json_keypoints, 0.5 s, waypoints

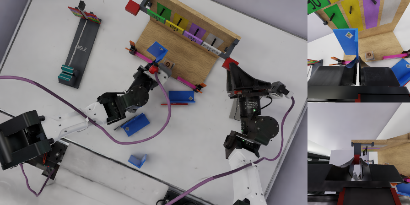R 492 -205 212, 88 47 0, 0 1 -100, 18. L 438 18 100, 95 -14 -28, -21 -95 -24, 5. Camera 288 -41 865, 3 1 -100, 39 -92 0
{"right": {"points": [386.0, -261.2, 212.4, 492.2, -205.2, 231.2, 492.0, -205.0, 193.6]}, "left": {"points": [323.9, 34.8, 133.1, 435.4, 6.6, 96.7, 440.6, 30.2, 102.7]}}

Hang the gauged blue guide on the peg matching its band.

{"right": {"points": [385.8, -260.9, 212.4, 492.1, -205.1, 231.3, 492.1, -205.1, 193.7]}, "left": {"points": [365.2, 7.6, 127.3, 480.5, -22.7, 110.3, 484.0, -2.9, 110.3]}}
